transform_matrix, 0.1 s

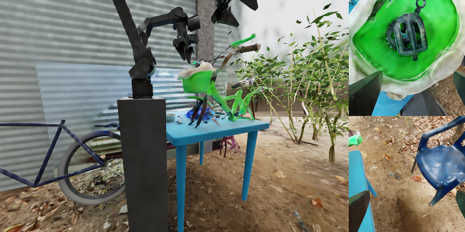R 340 -284 458, 74 -16 -65, -22 -98 -1, 86. L 269 32 396, 14 -16 -98, -71 -71 1, 73. Camera -13 -641 205, 29 94 -19, 96 -29 0
right matrix: 0.637 -0.217 0.739 0.340 -0.146 -0.976 -0.161 -0.284 0.756 -0.005 -0.654 0.458; gripper: 0.086
left matrix: 0.692 -0.708 0.141 0.269 -0.691 -0.706 -0.155 0.032 0.209 0.010 -0.978 0.396; gripper: 0.073

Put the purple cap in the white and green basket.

right matrix: 0.637 -0.218 0.739 0.340 -0.147 -0.976 -0.162 -0.284 0.757 -0.005 -0.653 0.458
left matrix: 0.716 -0.683 0.144 0.260 -0.666 -0.731 -0.151 0.045 0.208 0.012 -0.978 0.397
